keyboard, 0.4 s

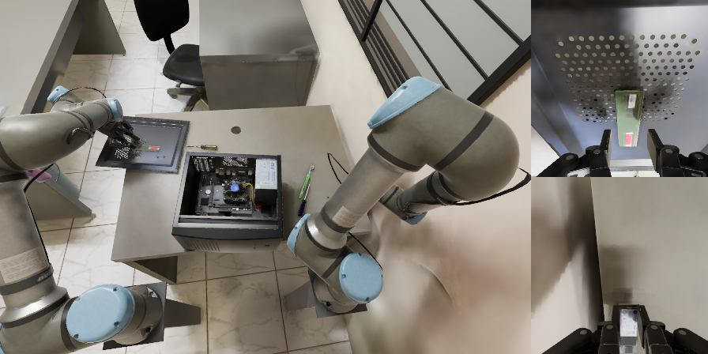R 451 947 511, -1 99 14, -100 0 -8, 21. L -525 936 692, 57 82 -3, 5 0 100, 41. Camera 980, 6 87 50, 100 -6 0

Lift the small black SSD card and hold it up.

R> r13 x21 L> r12 x1
